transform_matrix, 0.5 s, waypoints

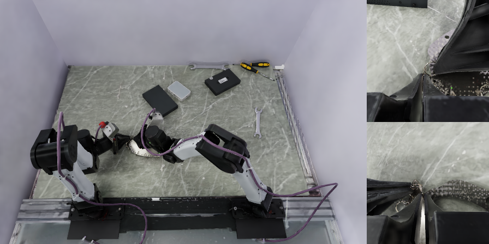R 297 180 28, 64 65 -41, 37 -73 -58, 4. L 295 220 34, 63 -75 -21, -76 -65 5, 3. Camera -175 7 957, 51 -3 -86, -1 -100 3
right matrix: 0.672 0.370 0.641 0.297 -0.221 -0.726 0.651 0.180 0.706 -0.580 -0.406 0.028; gripper: 0.004
left matrix: 0.173 -0.756 0.631 0.295 -0.125 -0.653 -0.747 0.220 0.977 0.050 -0.208 0.034; gripper: 0.003

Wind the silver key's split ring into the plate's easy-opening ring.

right matrix: 0.764 0.302 0.570 0.294 -0.250 -0.676 0.693 0.181 0.595 -0.672 -0.441 0.026; gripper: 0.000
left matrix: 0.131 -0.787 0.603 0.298 -0.095 -0.616 -0.782 0.220 0.987 0.046 -0.155 0.039; gripper: 0.000
